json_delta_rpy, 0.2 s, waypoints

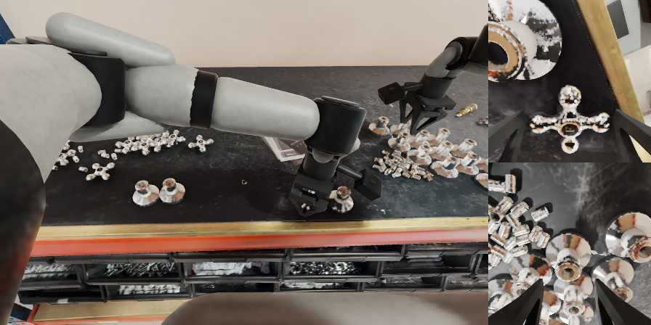R 561 -362 73, 0 -1 -100, 100 3 0, 44. L 372 -82 22, 0 0 -100, -90 43 1, 77. Base. Camera 68 58 439, 70 0 -71, 0 -100 0

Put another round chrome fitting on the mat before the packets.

{"right": {"position": {"x": 0.4, "y": -0.8, "z": -0.1}, "grip": 0.51}, "left": {"position": {"x": 1.6, "y": -1.2, "z": 3.2}, "rotation": {"roll": -0.2, "pitch": -0.2, "yaw": 0.2}, "grip": 0.87}}
